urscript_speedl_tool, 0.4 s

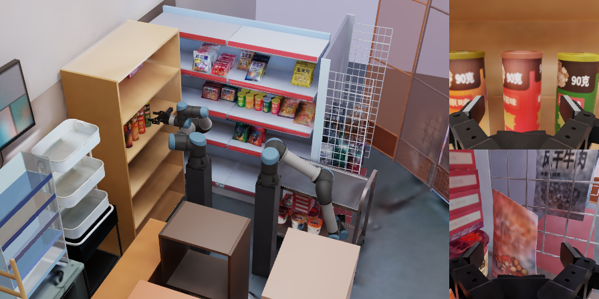R 839 2943 3198, -8 21 97, 100 -1 8, 85. L -528 2162 3397, -94 0 35, 35 0 94, 82. Camera 2003, 0 59 81, 100 0 0

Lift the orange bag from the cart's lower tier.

speedl(in_tool([0.000, 0.001, 0.055, 0.00, 0.00, 0.00]), a=5) # right
rq_move(0) # right
speedl(in_tool([0.000, 0.000, 0.000, 0.00, 0.00, 0.00]), a=5) # left
rq_move(8) # left
